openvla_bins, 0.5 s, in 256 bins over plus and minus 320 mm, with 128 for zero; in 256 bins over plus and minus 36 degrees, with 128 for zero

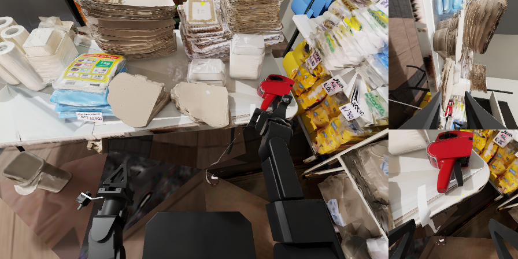R 290 -38 652, 31 -29 90, 91 36 -20, 99. L -213 125 531, 1 -76 65, -1 -65 -76, 31. Base. Camera 648, 0 -50 -87

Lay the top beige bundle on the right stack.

128 128 128 128 128 128 253 128 128 128 128 128 128 78 138 129 126
